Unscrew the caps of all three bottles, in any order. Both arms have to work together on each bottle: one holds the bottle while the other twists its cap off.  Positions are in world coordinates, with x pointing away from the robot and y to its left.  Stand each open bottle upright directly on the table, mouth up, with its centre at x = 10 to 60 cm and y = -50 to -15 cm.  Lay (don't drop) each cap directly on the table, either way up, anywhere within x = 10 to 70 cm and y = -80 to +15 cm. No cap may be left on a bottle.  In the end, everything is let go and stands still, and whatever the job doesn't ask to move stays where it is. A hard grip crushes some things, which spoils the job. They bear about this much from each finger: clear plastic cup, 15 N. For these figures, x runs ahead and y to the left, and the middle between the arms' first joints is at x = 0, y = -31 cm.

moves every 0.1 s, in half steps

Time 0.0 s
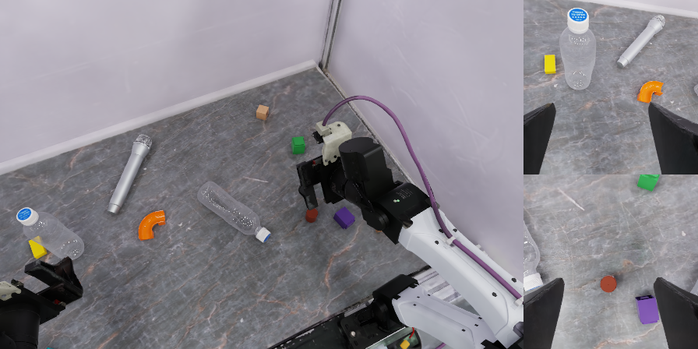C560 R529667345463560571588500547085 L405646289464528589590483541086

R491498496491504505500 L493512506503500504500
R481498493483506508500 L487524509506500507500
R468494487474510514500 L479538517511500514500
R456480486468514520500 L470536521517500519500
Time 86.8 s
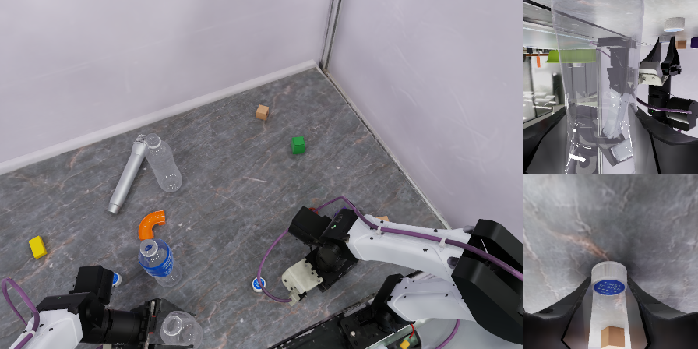C560 R542708308500600500439500579029 L465684269578563499502500600047

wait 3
R498504504
R498510504
R498514504
R499514502
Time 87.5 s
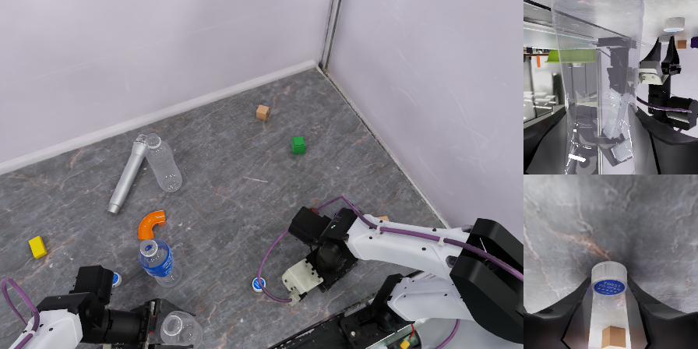C560 R542708308501600499439501580029 L465684269578563499502500600047

R500512500
R500512500
R500512500
R500512500
R500512500
R500512500
R500512500
R500504500 L500500500498500499521
R500494500 L498500499498500499521
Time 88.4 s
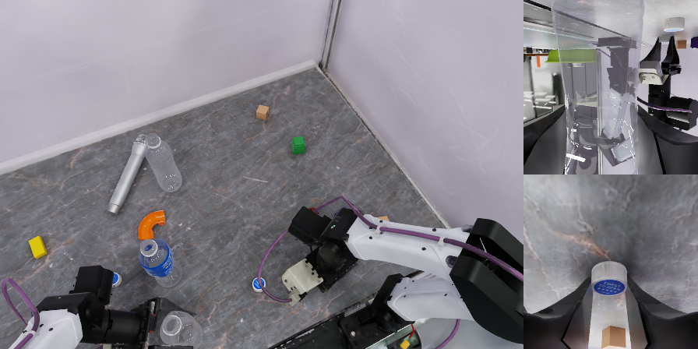C560 R542708308501600499439501580029 L465684269578563499502500600059

R500496500502500501518 L498500499500500500533
R499496502502500501518 L500500500500500500518
R496496503504500502515 L500500500500500500513
R496496503
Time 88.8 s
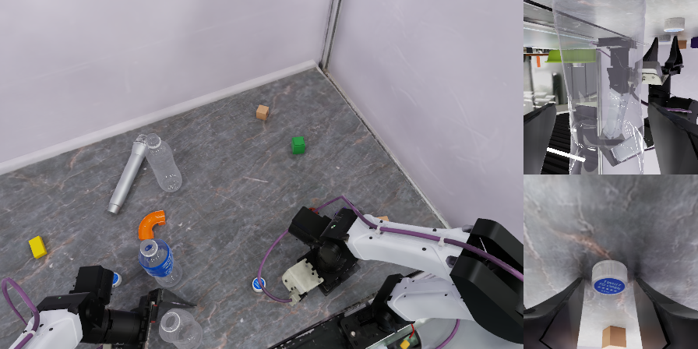C560 R542708308501600499439501580046 L465684269578563499502500600084

R496496503
R496496505
R496496503
R498486504 L479492501
R498476504 L462484502
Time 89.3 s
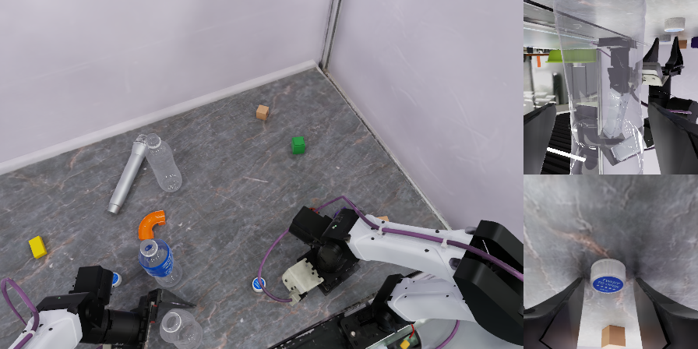C560 R542707308500600500439500580046 L464684268578563499501500600085

R498448504 L438470504
R496424505 L426456507
R498408504 L426440503503506504500
R505408498 L431432492500508504500
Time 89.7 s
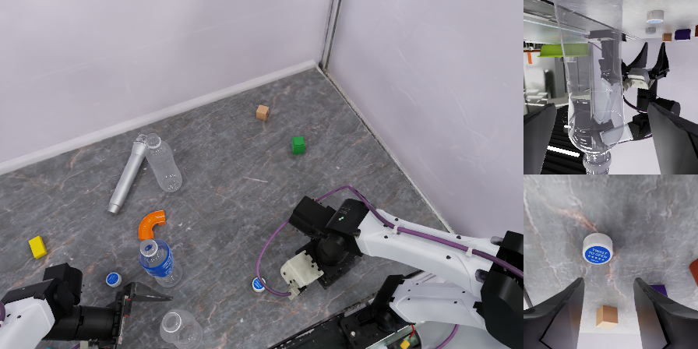C560 R540696310496600502439496579046 L453678272579561503497499600085

R515400492494502493500 L433414482497510505500
R519392489493500490500 L431398478496510503500
R517418488495500491500 L449422476494510504500
R518454486494500493500 L474452475490512502500
